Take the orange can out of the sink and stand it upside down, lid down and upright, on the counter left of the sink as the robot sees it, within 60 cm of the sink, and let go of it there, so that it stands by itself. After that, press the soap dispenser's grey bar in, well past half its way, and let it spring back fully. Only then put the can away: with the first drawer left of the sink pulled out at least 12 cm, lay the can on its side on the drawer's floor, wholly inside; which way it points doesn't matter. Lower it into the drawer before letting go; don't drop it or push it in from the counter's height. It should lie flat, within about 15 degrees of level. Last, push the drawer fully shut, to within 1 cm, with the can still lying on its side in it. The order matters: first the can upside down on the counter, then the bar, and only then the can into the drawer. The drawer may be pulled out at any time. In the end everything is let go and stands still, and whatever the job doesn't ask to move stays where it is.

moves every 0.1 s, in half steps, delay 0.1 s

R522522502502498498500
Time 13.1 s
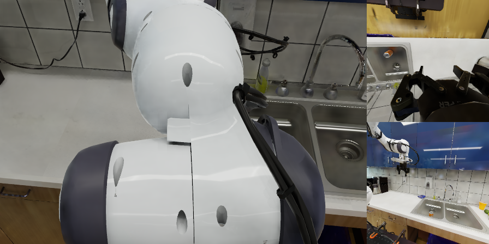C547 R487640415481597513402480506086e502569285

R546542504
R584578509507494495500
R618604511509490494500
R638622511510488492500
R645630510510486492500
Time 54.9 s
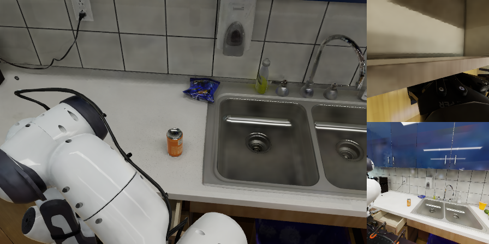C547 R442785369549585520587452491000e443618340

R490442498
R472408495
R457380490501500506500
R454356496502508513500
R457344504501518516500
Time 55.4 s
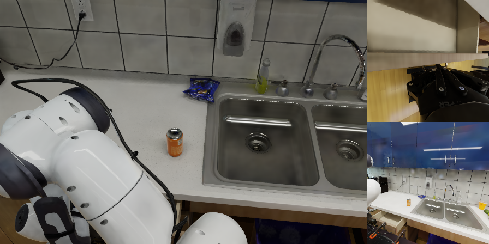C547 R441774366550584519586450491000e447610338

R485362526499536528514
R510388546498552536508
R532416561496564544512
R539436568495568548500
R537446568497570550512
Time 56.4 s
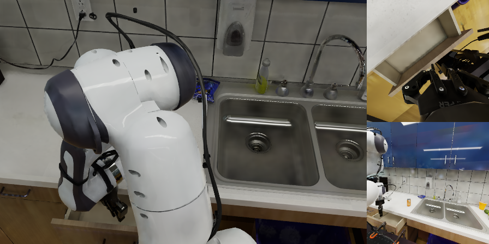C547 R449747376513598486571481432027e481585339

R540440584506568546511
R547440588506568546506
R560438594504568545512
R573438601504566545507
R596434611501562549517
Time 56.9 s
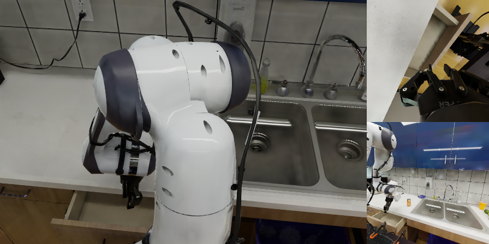C547 R457739385478596483537492408043e499581338

R611432616499558553510
R630432623497542552518
R643434631499528551509
R653442631502508547516
R662454629504494543508
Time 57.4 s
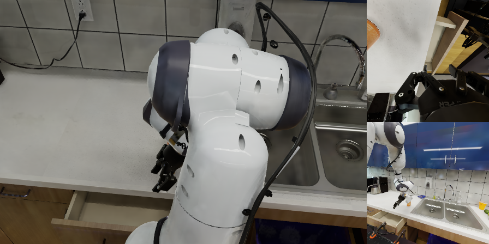C547 R478729397446583488512493401067e518581336

R668470630503484541514
R672482631503480539507
R644494658503488539510
R618506682501496541500
R573518694500506536500
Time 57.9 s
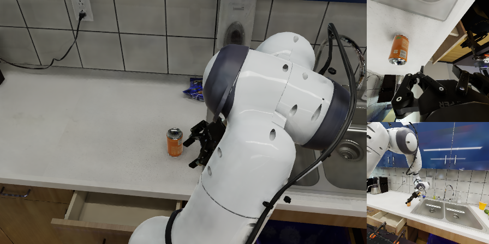C547 R502719415427566483521498402085e535591342

R540528694496512532500
R525534663494514521500
R518530637493514515500
R523522598495512507500
R532514569496512501500
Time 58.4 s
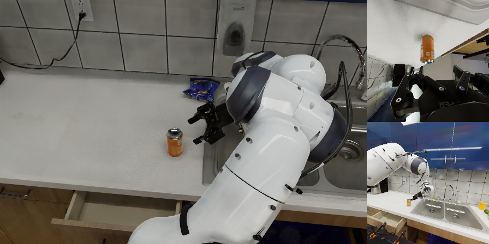C547 R503720439415550485519501402086e545613355

R540510546496510497500
R542508536497510495500
R541508530497508495500
R540510527497508495500
R537510523497508495500
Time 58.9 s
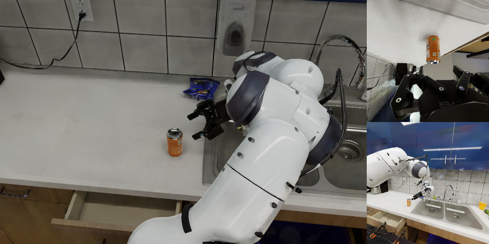C547 R503720444414549486517501401086e546618357

R532510516499504496500
R523508506
R514504501
R504500499
hold
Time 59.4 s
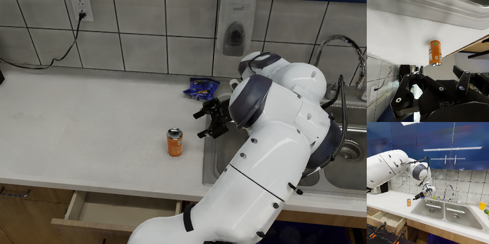C547 R507722447414550488514500401086e547621358

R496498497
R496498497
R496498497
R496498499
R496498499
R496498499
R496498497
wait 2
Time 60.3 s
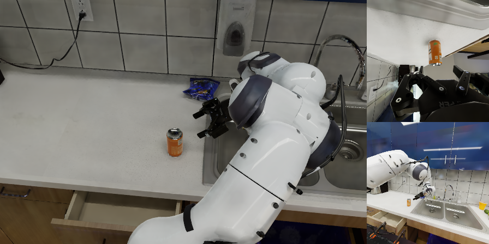C547 R507722447414550487514500401086e547621358

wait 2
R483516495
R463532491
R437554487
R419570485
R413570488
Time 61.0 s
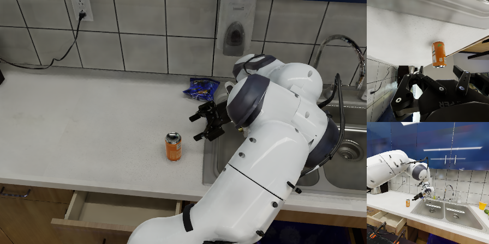C547 R502725445415551486515498401086e546621358

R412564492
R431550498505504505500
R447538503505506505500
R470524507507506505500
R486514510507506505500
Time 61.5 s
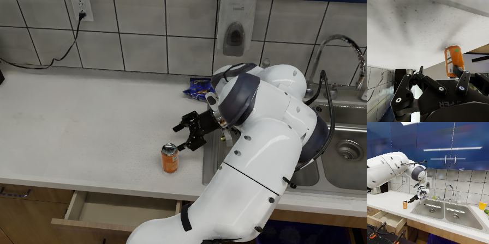C547 R489735442416552484516496401086e543622361

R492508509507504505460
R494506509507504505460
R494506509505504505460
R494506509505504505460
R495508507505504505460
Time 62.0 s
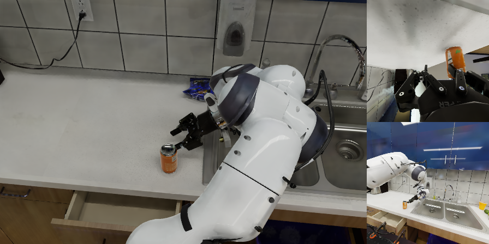C547 R488735442416552485515498401058e543622361

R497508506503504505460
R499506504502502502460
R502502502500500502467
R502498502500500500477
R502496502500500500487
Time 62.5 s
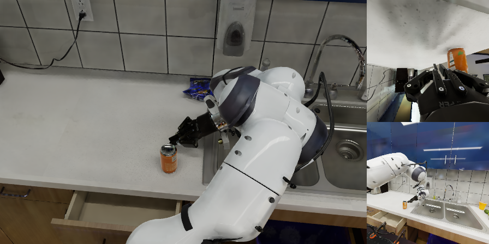C547 R487737443414550487514499401008e543623362

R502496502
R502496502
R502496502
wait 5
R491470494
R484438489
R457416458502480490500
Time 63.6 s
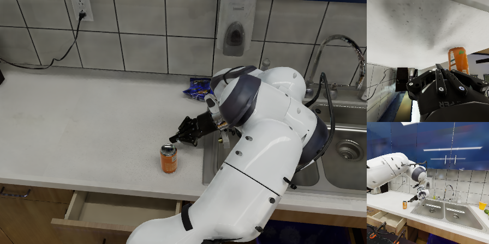C547 R487735444414550488514500401000e542622361

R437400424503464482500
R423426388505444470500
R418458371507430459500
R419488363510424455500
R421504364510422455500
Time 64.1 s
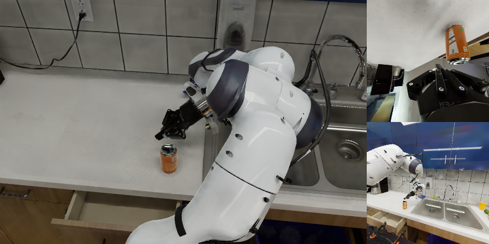C547 R474723433425559470540503408000e535610359

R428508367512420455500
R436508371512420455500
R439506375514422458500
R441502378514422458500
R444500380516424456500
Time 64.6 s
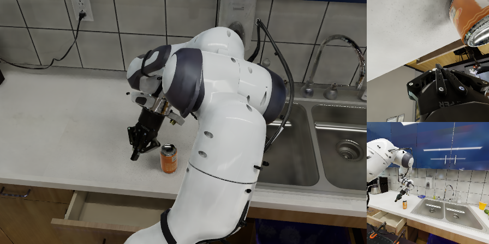C547 R457725412464576446580495440000e516601359

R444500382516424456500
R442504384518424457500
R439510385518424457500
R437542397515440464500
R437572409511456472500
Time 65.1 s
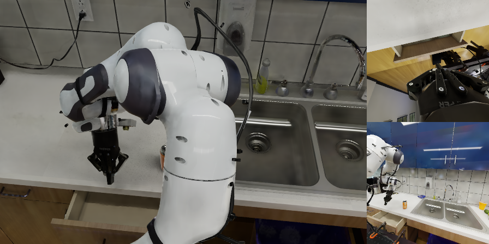C547 R442728391511584447596478484000e497596357

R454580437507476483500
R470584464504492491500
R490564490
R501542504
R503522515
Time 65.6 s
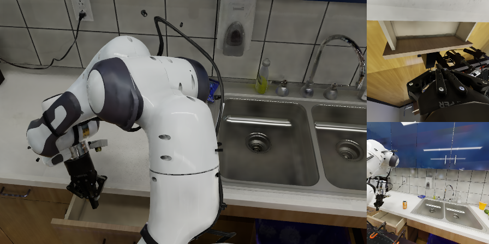C547 R433739378526584452595470499000e486600358

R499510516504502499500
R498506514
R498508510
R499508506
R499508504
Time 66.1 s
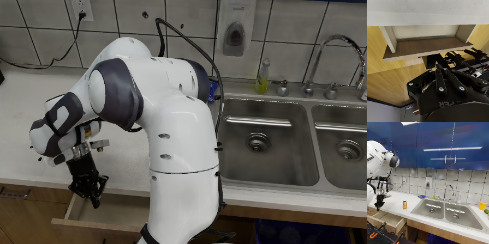C547 R433740380526584452595470498000e486602359

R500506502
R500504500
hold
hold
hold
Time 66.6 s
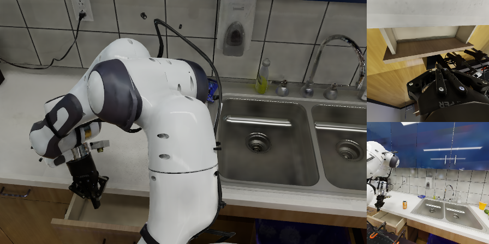C547 R433741380526584453595469497000e486602359

hold
R511478508499510508521
R522456514497520518521
R544416526492538533540
R563380532489552549540
R593370539488560553540
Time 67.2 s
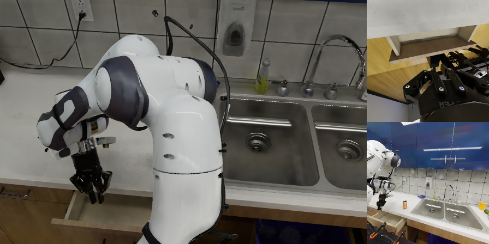C547 R434737384513585449596476486027e492600358

R612378543489566551540
R626406543488568545540
R626430543487570540536
R628452547483572536527
R627462551480572533517
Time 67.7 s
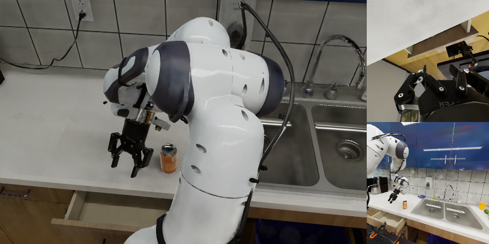C547 R455719398466578448583500444074e515590349

R629468560478572533508
R628470568478574533500
R625476584479574535500
R625482594481574537500
R614504602483566536500
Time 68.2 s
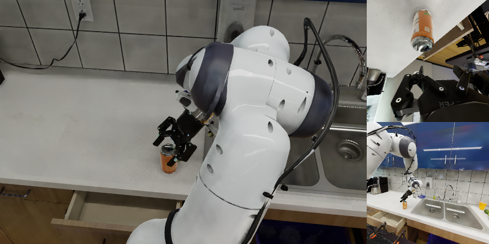C547 R483716411433566466546501411086e531592346

R603524606486558534500
R571530592491542529500
R543530577494530523500
R515512551495516517500
R498496532498508514500e527534507
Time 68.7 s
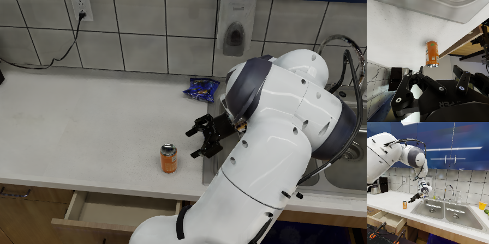C547 R502723426418555486517500401086e544604349

R493482519498504512500e516516499
R492476511500502510500
R493474507501502508500
R495474503501502508500
R496478501499502508500
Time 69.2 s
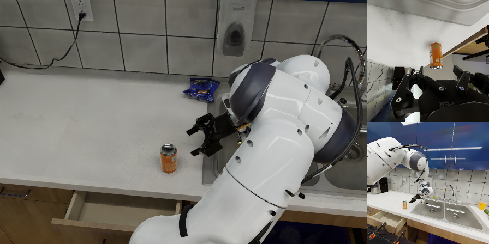C547 R501724430416553487515500401086e546608350

R498486500499502506500
R498492500
hold
hold
R496502499
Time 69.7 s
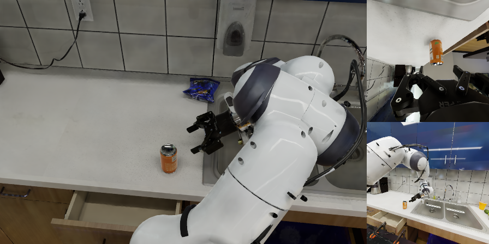C547 R501721430414550488514500401086e547608349

hold
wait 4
R485520493
R468536488
R442558481
R425574476
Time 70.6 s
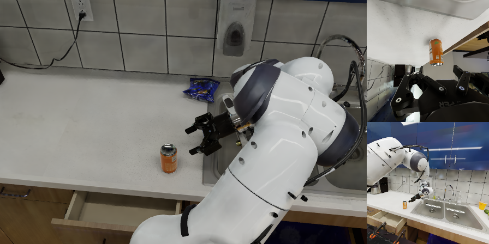C547 R499723429414549487514499401086e547609350

R418574479
R418566481505498497500
R437550487507498497500
R455536492507498497500
R477522494507498497500
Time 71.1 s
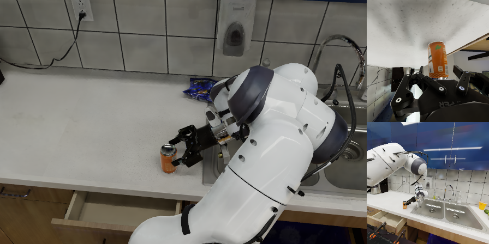C547 R485734426414548487513497401086e546613354

R492514497509500497500
R500510498509500497460
R500508498509498496460
R501508496507498497460
R501508496507498497460
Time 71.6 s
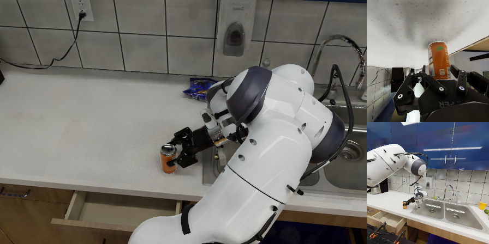C547 R483735426414549487513497401068e545613355

R501506496505498497460
R501504496505498497460
R501504496503500496460
R503504496503500496460
R502506498
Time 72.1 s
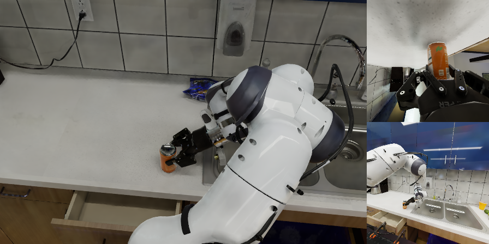C547 R483736425414549488514499401058e545613355

R502506498
R502506498
R502506498
R495474495
R488444490
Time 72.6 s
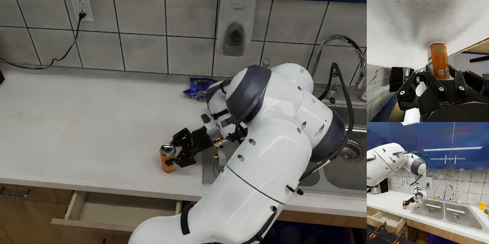C547 R483736425414550488514500401058e544612354

R461420469502480490490
R438398448505460483490
R423410431507440473490
R419432418506428467490
R422456413505422462490
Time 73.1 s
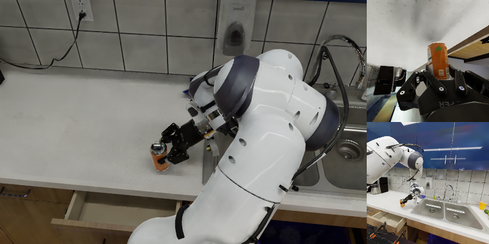C547 R474728420422558477531505405058e537604353

R430472412503422460490
R438480416503424460490
R444484419503426460490
R447484423504426458490
R448482426506428456490
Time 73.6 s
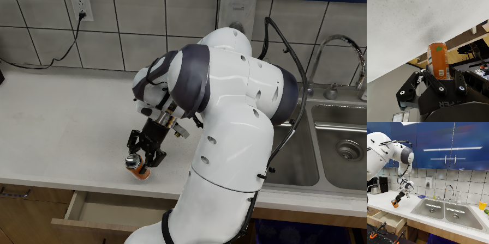C547 R458727405456575451574500433058e519596354

R450482428506428454490
R450480430508428455490
R448486430509428453490
R447494432510430453490
R442526439509444459490
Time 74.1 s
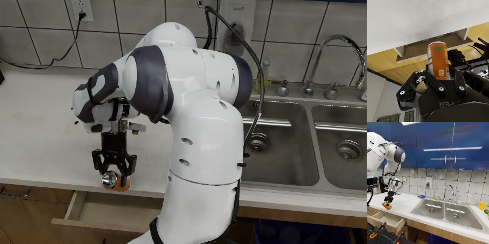C547 R444729390501585447596484476058e501594355

R437556446508460467490
R454568463504480476490
R471572483501494484490
R490552510500504488490
R501528527500508490490
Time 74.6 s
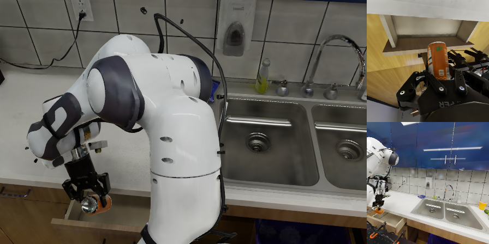C547 R433739376525585454596473501058e487598356

R504508533502510490490
R502498533504508491490
R501492529504506491490
R502492525504506491490
R503494517501506492490
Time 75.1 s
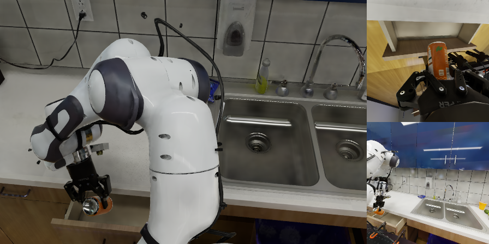C547 R433742378524585454596472499058e487601359

R503496509499504494490
hold
hold
R499500496
R499498496
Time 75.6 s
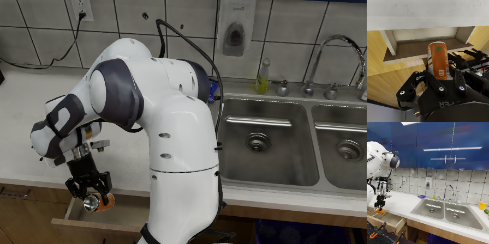C547 R433741380526585454595469497058e487602360

R498498498
hold
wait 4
R503518505
R504538511
R505562515
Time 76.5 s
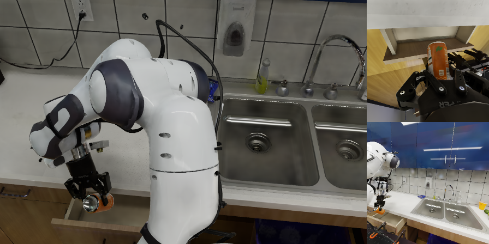C547 R433741380526585454595469497058e486603360

R504582521
R500594524502502500490
R497598528504500501490
R494592531510498502490
R492584535516496501490
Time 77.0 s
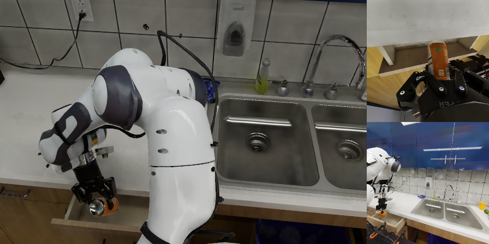C547 R435753383527584454595468498058e485611365

R493574539524494500490
R495564542528492501490
R497558540535492500490
R498554536538492501490
R499552526540494501490
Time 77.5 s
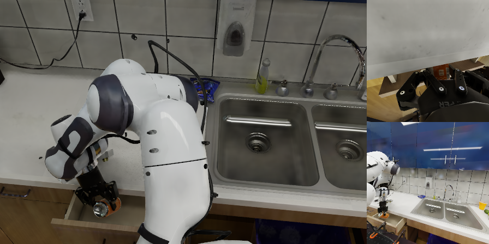C547 R435765390529590468595468497058e481617366

R499550514542496502490
R501546504542500504490
R500542498542502504490
R501534496542504504490
R500530498542504505490
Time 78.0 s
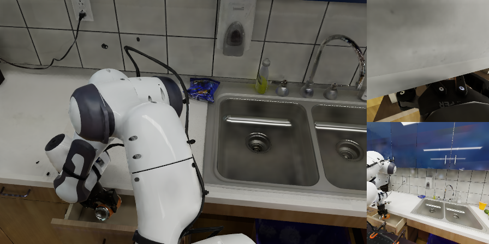C547 R433776394529595492595470490058e472618364

R499526504543506508490
R501524508543506508490
R501522516543508510490
R500524522543510512490
R501526531540510513490
